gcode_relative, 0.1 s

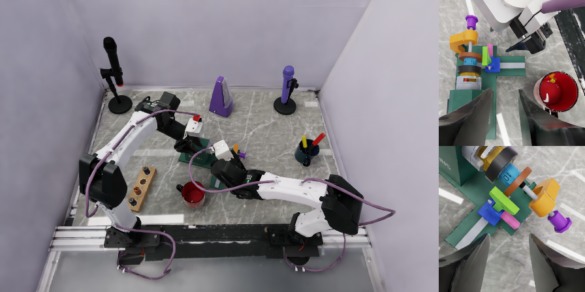R 244 -52 130, 81 17 -56, 39 -86 31, 51. L 269 60 225, -24 -83 -51, -96 27 1, 35. Camera -165 17 978, 51 -4 -86, -2 -100 3

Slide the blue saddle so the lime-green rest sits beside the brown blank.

T1 G91 G1 X0.9 Y3.2 Z-3.9 A1.8 B0.6 C-3.5 S54.8
T2 G91 G1 X0.0 Y0.0 Z0.0 A0.0 B0.0 C0.0 S35.5
